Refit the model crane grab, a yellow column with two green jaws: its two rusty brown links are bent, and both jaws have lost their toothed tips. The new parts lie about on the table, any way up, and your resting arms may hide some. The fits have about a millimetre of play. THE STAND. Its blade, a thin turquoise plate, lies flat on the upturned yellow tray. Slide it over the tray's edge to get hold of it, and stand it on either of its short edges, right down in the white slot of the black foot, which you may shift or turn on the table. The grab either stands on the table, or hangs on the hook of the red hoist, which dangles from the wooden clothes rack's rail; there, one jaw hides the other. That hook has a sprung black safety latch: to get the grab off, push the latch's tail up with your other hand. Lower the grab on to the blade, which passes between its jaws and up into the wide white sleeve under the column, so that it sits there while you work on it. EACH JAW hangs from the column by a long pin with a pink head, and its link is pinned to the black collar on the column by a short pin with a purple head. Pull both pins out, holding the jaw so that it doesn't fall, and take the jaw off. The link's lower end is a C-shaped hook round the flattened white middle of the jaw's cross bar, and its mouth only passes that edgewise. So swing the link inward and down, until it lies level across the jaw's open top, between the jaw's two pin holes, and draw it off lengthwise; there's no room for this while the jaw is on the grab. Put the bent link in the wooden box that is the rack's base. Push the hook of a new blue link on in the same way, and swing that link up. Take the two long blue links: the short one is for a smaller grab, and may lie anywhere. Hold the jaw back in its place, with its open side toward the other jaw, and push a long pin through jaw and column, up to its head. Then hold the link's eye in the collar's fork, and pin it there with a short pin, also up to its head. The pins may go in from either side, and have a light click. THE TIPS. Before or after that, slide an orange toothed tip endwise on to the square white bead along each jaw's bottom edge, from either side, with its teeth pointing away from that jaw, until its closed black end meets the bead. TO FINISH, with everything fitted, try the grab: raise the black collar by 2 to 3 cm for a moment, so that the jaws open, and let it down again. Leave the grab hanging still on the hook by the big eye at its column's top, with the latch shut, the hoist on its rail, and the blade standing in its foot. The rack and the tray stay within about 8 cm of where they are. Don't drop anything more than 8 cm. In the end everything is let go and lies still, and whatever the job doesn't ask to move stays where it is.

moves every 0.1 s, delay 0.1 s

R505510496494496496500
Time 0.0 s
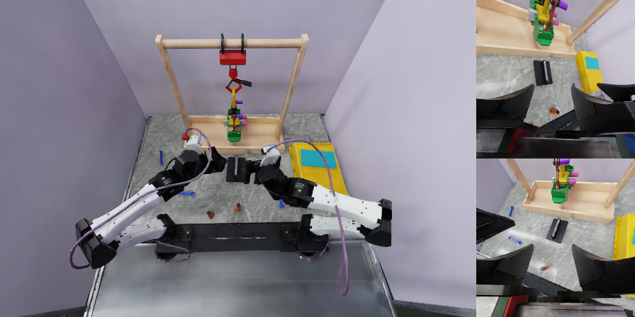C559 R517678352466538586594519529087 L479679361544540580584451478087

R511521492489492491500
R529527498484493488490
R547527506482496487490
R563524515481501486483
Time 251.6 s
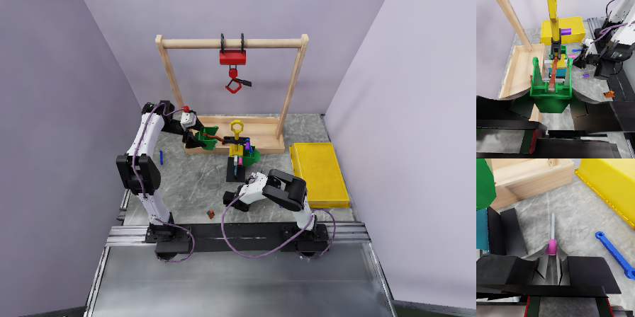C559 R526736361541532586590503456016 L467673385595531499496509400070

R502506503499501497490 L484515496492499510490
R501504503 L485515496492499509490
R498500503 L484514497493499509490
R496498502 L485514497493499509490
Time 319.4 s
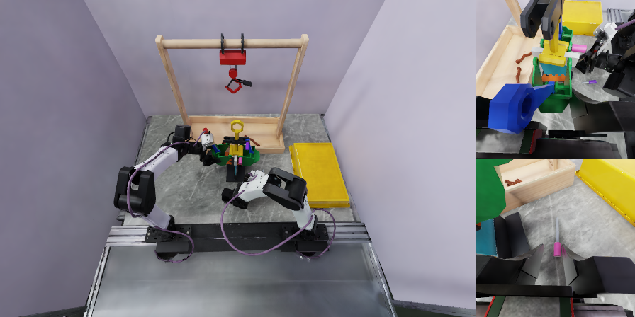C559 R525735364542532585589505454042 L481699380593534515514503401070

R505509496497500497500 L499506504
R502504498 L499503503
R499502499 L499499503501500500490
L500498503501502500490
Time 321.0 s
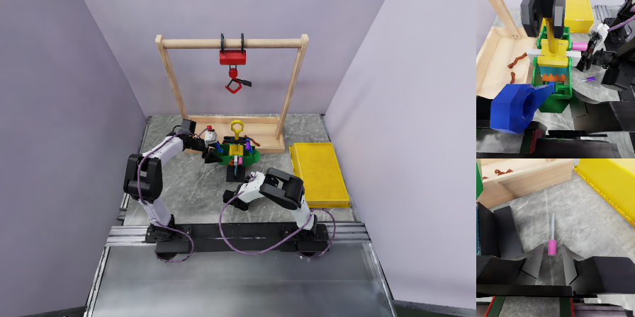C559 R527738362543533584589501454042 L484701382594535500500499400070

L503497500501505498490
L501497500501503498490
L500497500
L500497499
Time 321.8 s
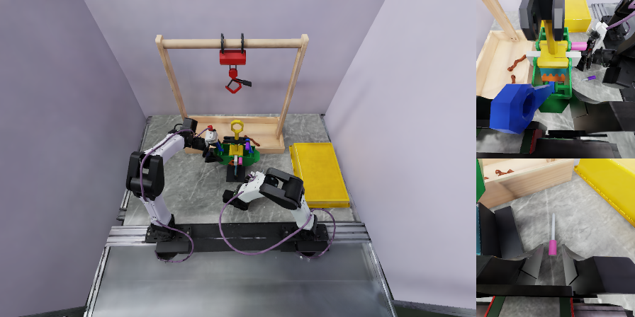C559 R527738363543533584589501454042 L484702383594535496496501400070

L500497498
L500498498
hold
hold
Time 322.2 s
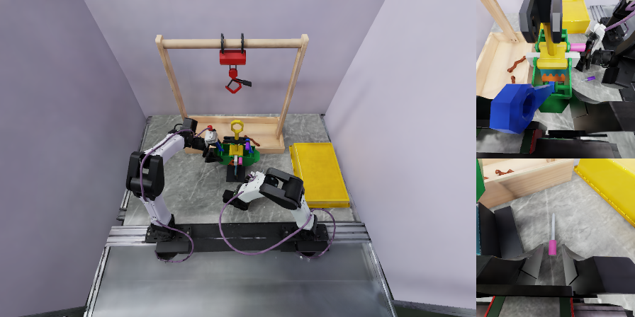C559 R527738363543533584589501454042 L485701383594534496495501400070

hold
R500499500501500500460 L498499500
R500499500501500500460 L497499500
R503499499500500499469 L497499500
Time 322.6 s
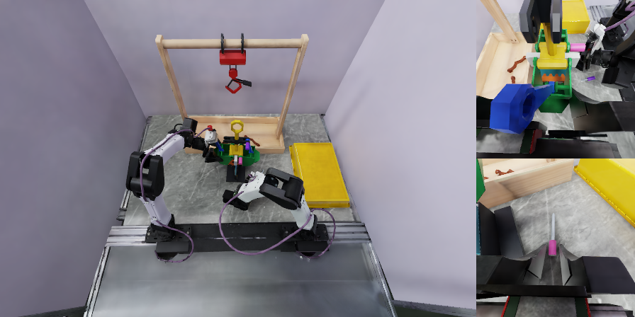C559 R527738362543533584589501454023 L485701383594533496495501400070

R506498498499500497486 L498500500
R508489495497500496486
R511480493496501495486
R505469486492501497490
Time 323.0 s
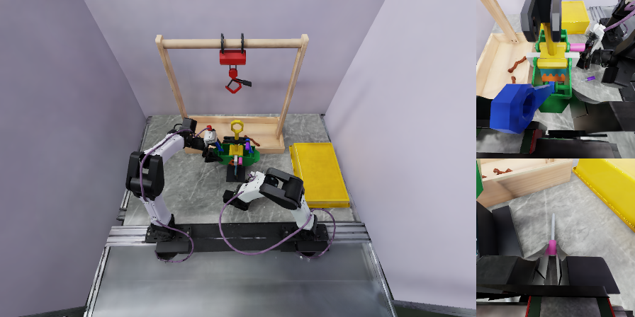C559 R527738362544533584589499454016 L484701383594533496495501400070

R496459480489500500490
R473452469488495505490
R456452459487489507490
R439451457491482509490
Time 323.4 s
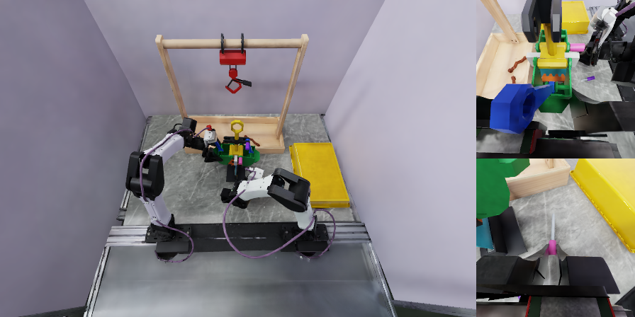C559 R524728357543540581590493457016 L484701383594533496495501400070

R432450460495478511490
R437442469502475511490
R442434476508472511490
R456431486513476507490
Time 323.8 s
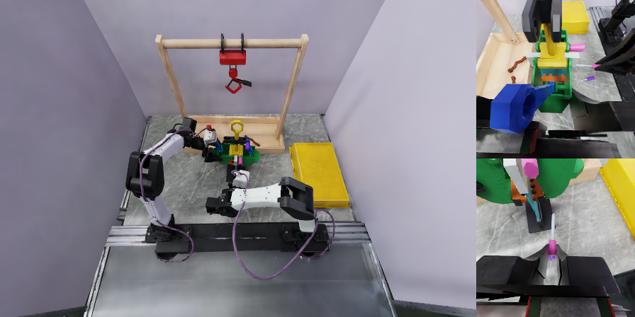C559 R503715345519547586598501478016 L484701383594533496495501400070

R464428496517481506490
R472436512519491501490
R478446523519499497490
R492467521515502496490
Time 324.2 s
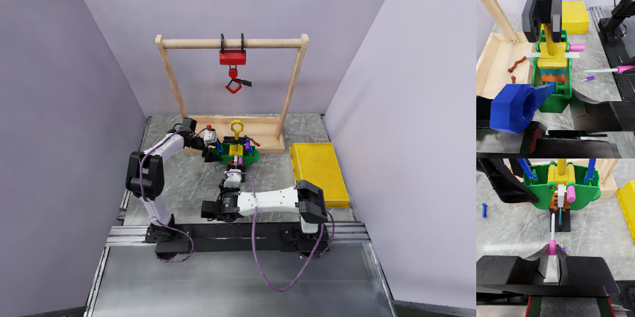C559 R492698342500539592600507497016 L484701383594533496495501400070

R506489516511503495490
R514502509507502494490
R512502506505501496490
R507497505505501499490
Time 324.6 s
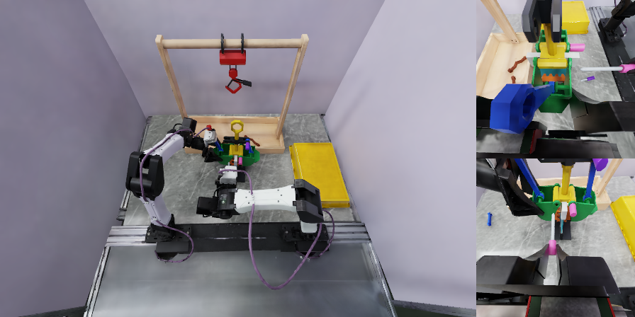C559 R491694346503532595600503496016 L484701383594533496495501400070

R505495505505501500490
R504494505505501500490
R504495505505501500490
R504495504504501501490
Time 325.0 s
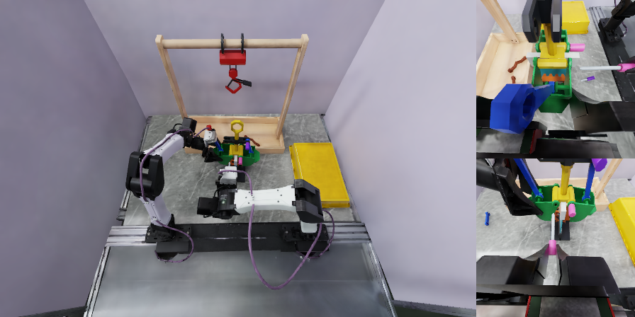C559 R491694346503531595600502496016 L484701383594533496495501400070

R503496503503501501490
R501495502
R500494501
R500496500
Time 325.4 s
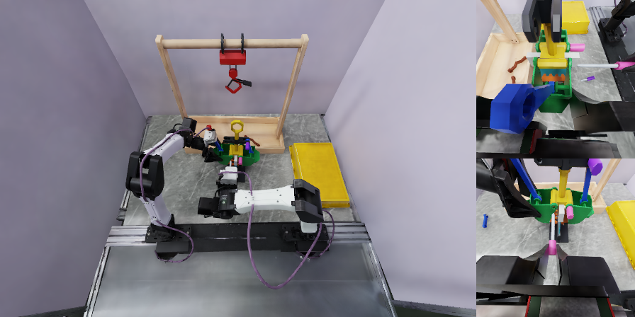C559 R492694347504528596600501495016 L484701383594533496495501400070

R500497499
R500498499
hold
hold
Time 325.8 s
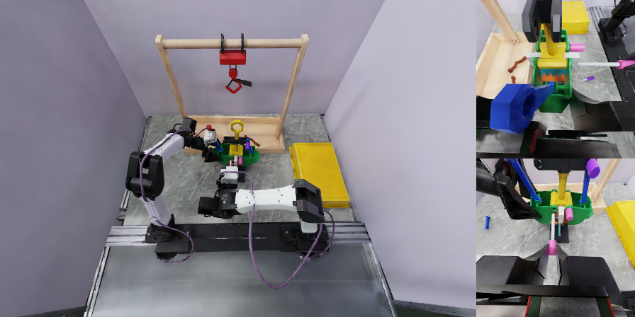C559 R492693347504527596600502495016 L484701383594533496495501400070

hold
R499500501 L499501500499499500490
R499500503 L499502501
R499500505 L499502501
R500500507 L499502500
R500500507500499500490
R501502507
R500503506
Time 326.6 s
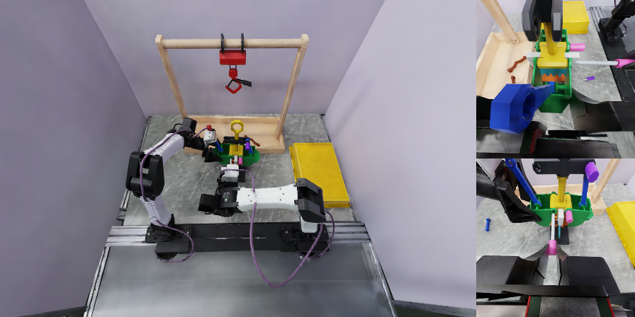C559 R493692349504527596600503495016 L484701383594533496495501400070

R499503506
R499503504
R499503502
R499503500
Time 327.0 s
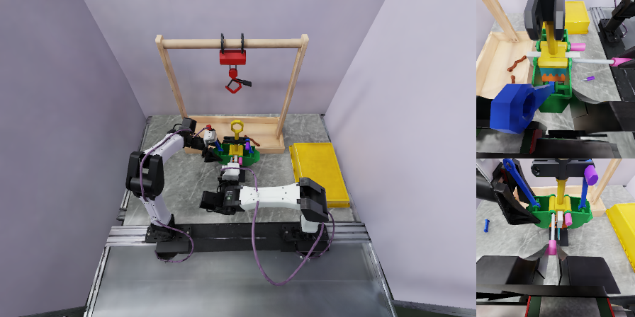C559 R493692351504526596600503495016 L484701383594533496496500400070

R499504500
R499504500
R499504500
R499503500
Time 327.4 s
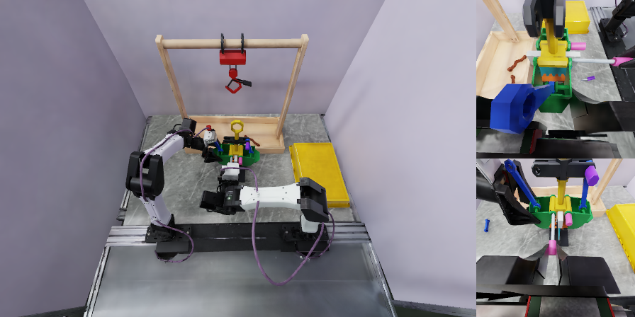C559 R493692351504526596600502495016 L484701383594533496496500400070

R499503500
R499502501
R499502503
R500502504
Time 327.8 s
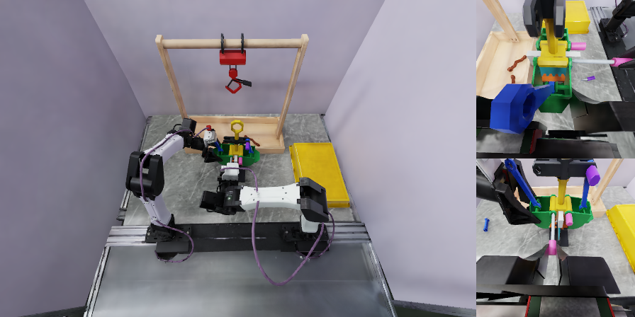C559 R493693351504526596600501496016 L484701383594533496496500400070

R500502505
R500501504
hold
hold
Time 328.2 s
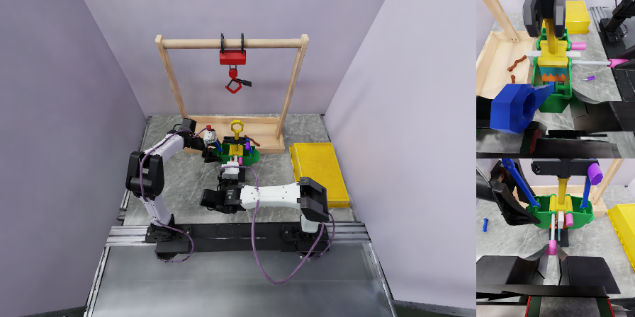C559 R493693352504527596600502496016 L484701383594533496496500400070

hold
hold
L500498499500500501490
L500498499
L500498499
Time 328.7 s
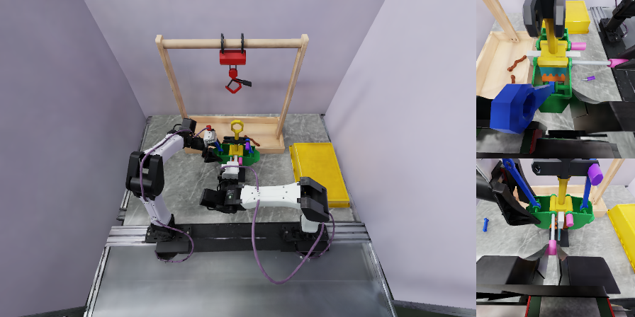C559 R493693352503527596600502496016 L484701383594533496496500400070

L500498500
L501497500
L500497501
R501499502501500498490 L500497501
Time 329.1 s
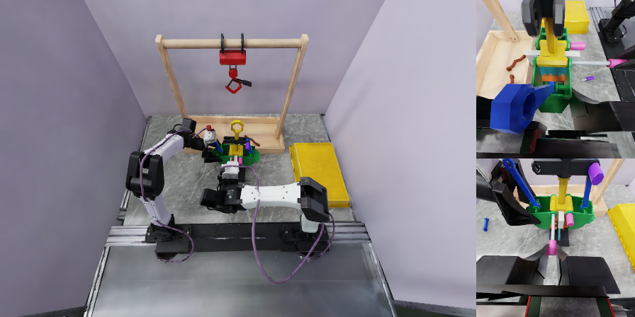C559 R493693352503528596600502496016 L484702382594533496496499400070

R500499505501500496490 L500497502
R500499507501500494490 L500497501
R500499508501501494490 L500497501
R500499510501501494490 L499497502
R499499511501501493490 L500497501
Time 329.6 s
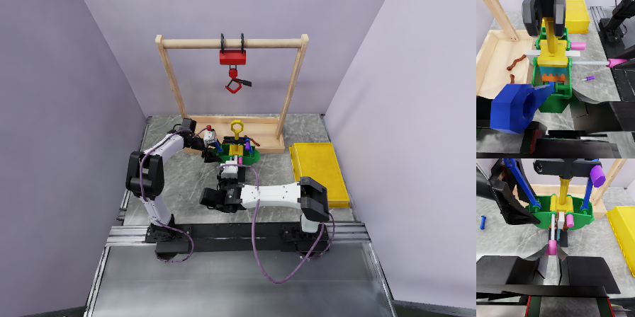C559 R493693353503528596600499497016 L484701383594533496496499400070

R499499510501501494490 L500498502
R498499508501501495490
R498499506501501496490
R497499505501501497490
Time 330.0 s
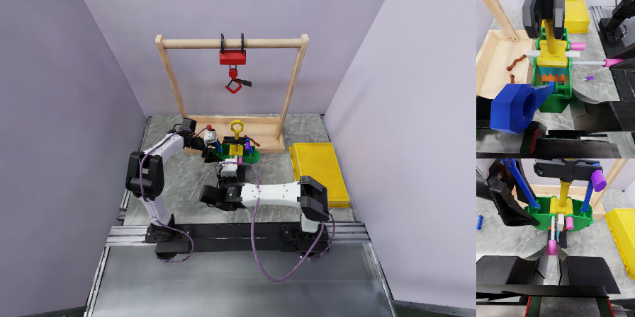C559 R493693354504528596600496497016 L484701382594534496496499400070

R497499505501502498490
R497499505
R497500504
R498501501
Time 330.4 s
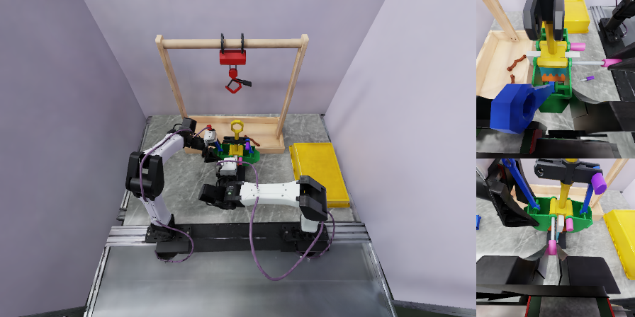C559 R493693355505528596600494496016 L484701383594534496496500400070

hold
hold
R499500498
R499500498
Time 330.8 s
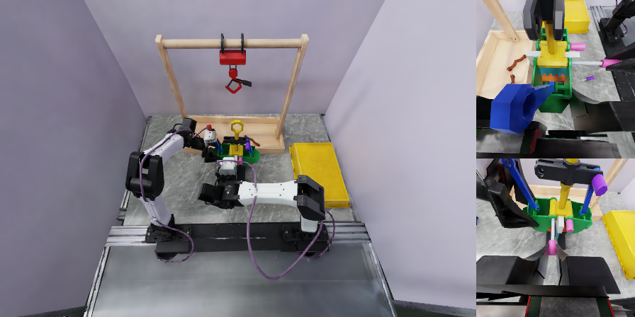C559 R493693356506528596600493496016 L484701383594534496496500400070

R499500498
hold
hold
R503499502501499490490
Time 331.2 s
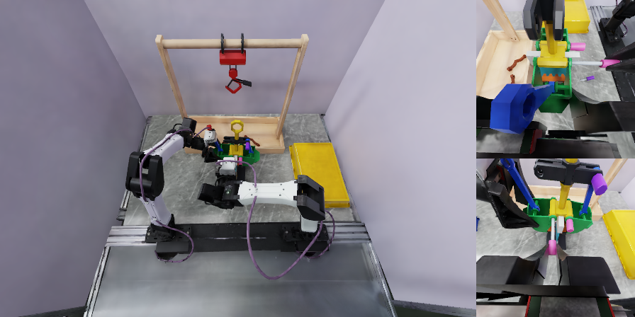C559 R493693356506527596600494495016 L484701383594534496496500400070

R507499504501499480490
R506499507501499474490
R505499509500499470490
R504498510499499469490
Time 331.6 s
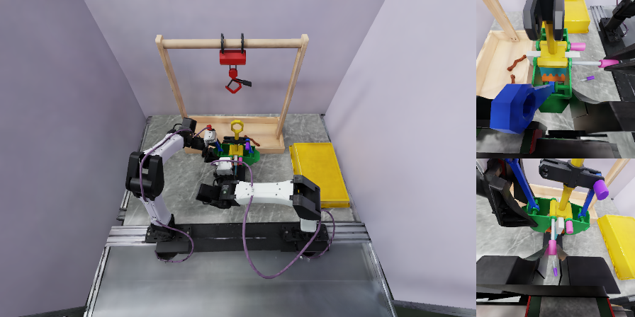C559 R493693357509526596598481496016 L484701383594534496496500400070

R504497511499499469490
R505497513499500469490
R505496514499500469490
R503496515498500469490
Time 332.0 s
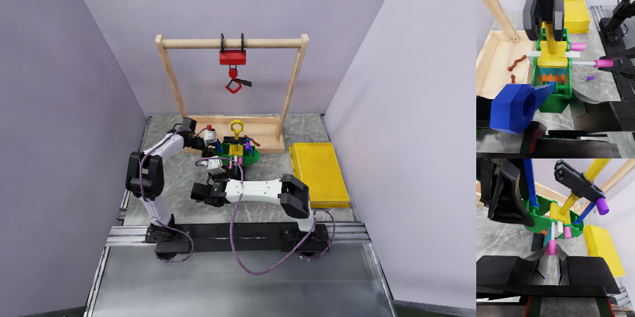C559 R492694360515522596589455496016 L484701383594534496496500400070

R502496515498500469490
R500498515498500471490
R499499516499500473490
R500499513499500479490
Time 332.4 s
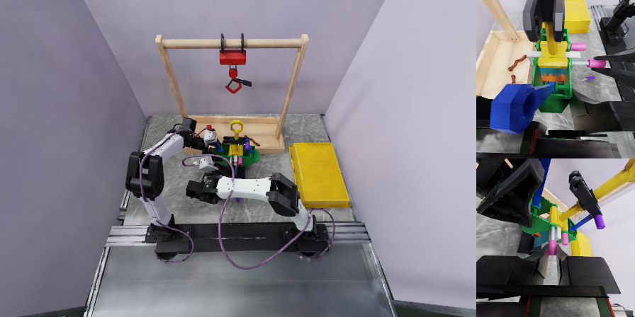C559 R492694363521519596573431497016 L484701383594534497496501400070

R500499511499500484490
R500499507499500490490
R500499506499501495490
R500499505
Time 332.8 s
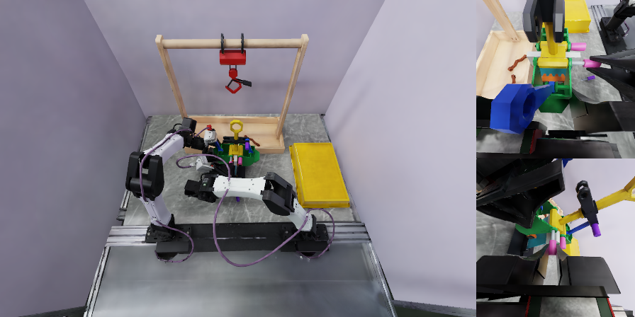C559 R492694365523515596561421498016 L484701383594534497496501400070

R500499505
R500499505
R499499505
R498500506
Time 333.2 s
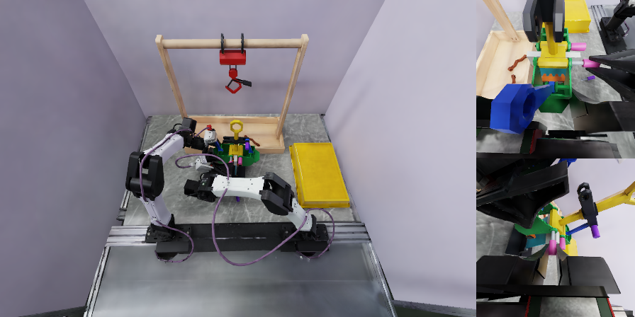C559 R492694366524515596558419498016 L484701383594534497496501400070

R499500507
R499499506
R500499506
R500499505
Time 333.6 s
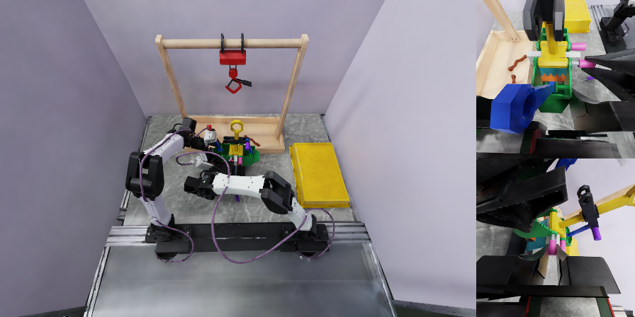C559 R492694368525515596560420497016 L484701383594534497496501400070

R501500504500499499490
R501499503
R501499503
R501499505
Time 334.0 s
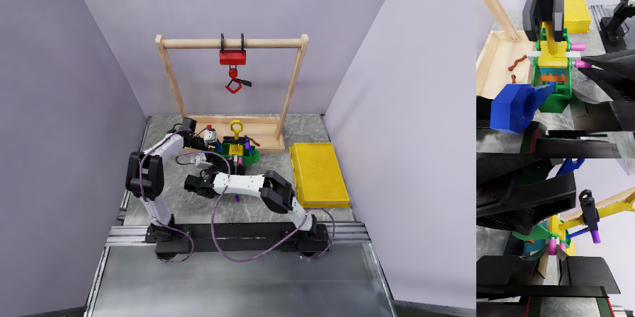C559 R492694370526513596556417497016 L484701383594534497496501400070

R502499506499500504490
R502499505499500505490
R502499504499500505490
R502499501498500504490
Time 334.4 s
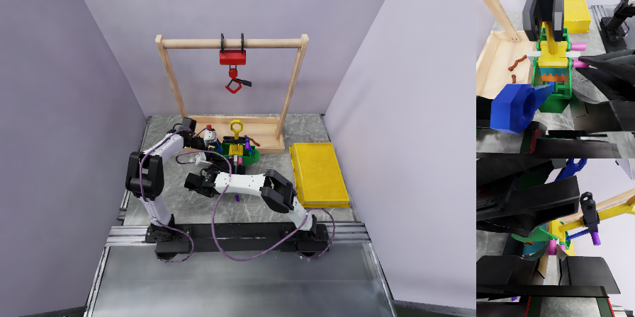C559 R492694371526513596555416496016 L484701383594534497496501400070

R502499501498500505490
R502499500498500505490
R502499500499500505490
R502499500499500505490
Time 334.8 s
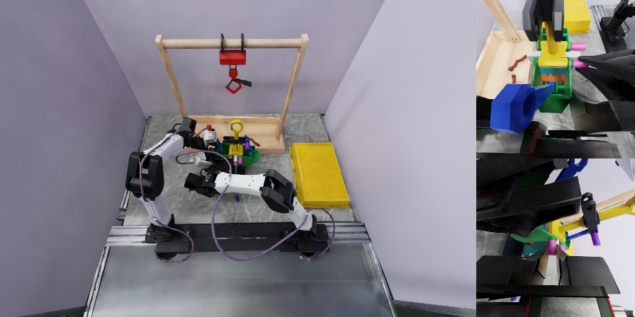C559 R492694371526513596555416496016 L484701383594534497496501400070

R502499500499500504490
hold
hold
hold
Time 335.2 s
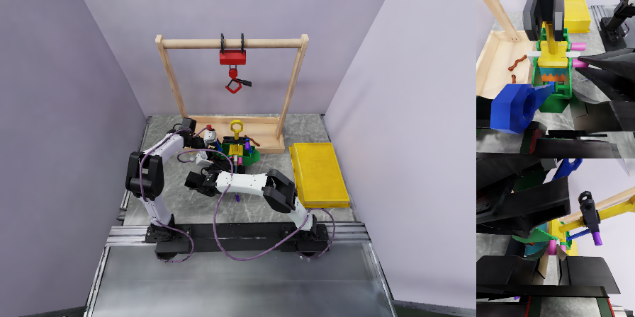C559 R492694371525515596559419497016 L484701383594534497496501400070

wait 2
R501500499
R500500498500500500490
R500500498500500500515
R499500498500500500515
R499500498500500500514
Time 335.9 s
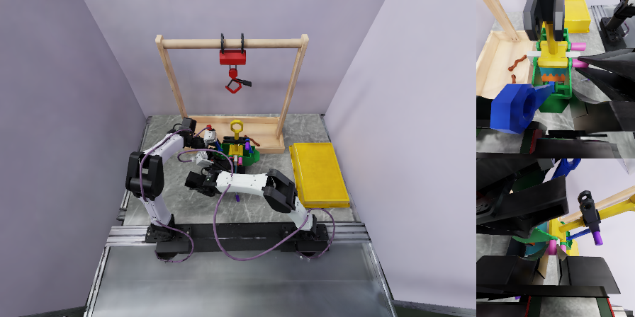C559 R492694371525515596560420496022 L484701383594534497496501400070

R498499498
R497499497
R496499497
R496499498
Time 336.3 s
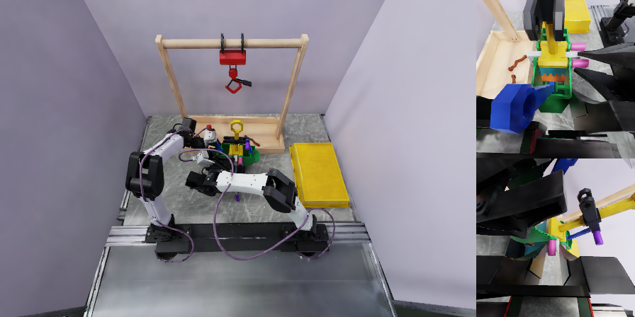C559 R493694371526515595560420496029 L484701383594534497496501400070

R499499497500499498500
R503501496499500497500 L500499500
R504501491
R504501488
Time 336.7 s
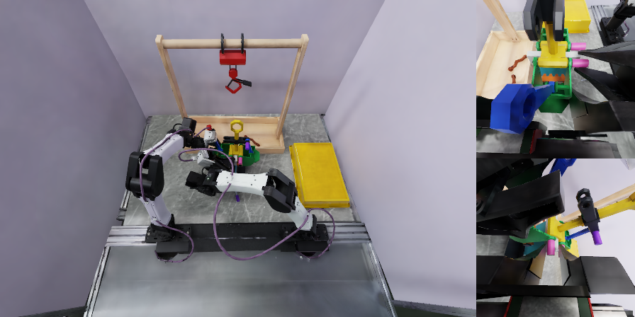C559 R494693371527515595560420496029 L484701383594534497496501400070

R500502485 L500499500500500500518
R499504483500499497500 L500499501501500500518
R497507481500499496500 L500499502501500500517
R496510482500499497500 L498502504
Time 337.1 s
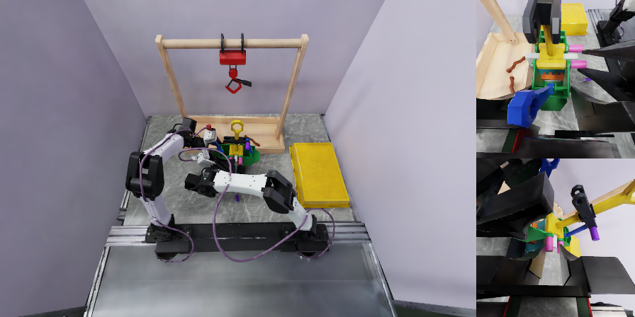C559 R493692368526517595564423496030 L484700382595531495495499400085

R493516483499499502500 L498504504502498503500
R492522483497499505500 L497504505502498503500
R488531481495497514500 L498504501500499503500
R484540479492496522500 L498504497498500502500
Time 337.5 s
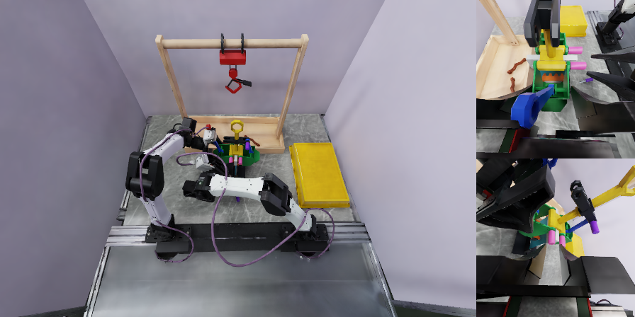C559 R491693364524518595568427496030 L485699382595531495495500400086

R490548474489495529505 L494496497498500501500
R493545471487493537505 L490488498498499499500
R496541469486492543507 L486479500499499497500
R494540469486492547500 L483473501499499495500
